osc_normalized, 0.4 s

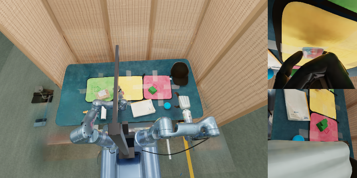R 293 -405 216, 46 48 -74, 86 -2 52, 96, tips -18 78 133, -24 158 136, -35 86 99, -47 84 79, -64 80 72. L 472 49 35, 14 -57 -81, 95 31 -6, 35, tips 28 94 112, 50 127 129, 46 83 83, 57 81 65, 70 83 52. Camera -168 -48 1265, 48 -2 -87, -5 -100 0

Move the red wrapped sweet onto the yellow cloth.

[0.000, 0.000, 0.000, 0.000, 0.000, 0.000, -1.00, 0.000, 0.000, 0.000, 0.000, 0.000, 0.000, 0.000, 0.000, 0.000, 0.000, 0.000, 0.000, 0.000, 0.000, 0.000, 0.009, 0.008, -0.002, -0.001, 0.000, -0.006, 0.62, 0.000, 0.000, 0.000, 0.000, 0.000, 0.000, 0.000, 0.000, 0.000, 0.000, 0.000, 0.000, 0.000, 0.000, 0.000]
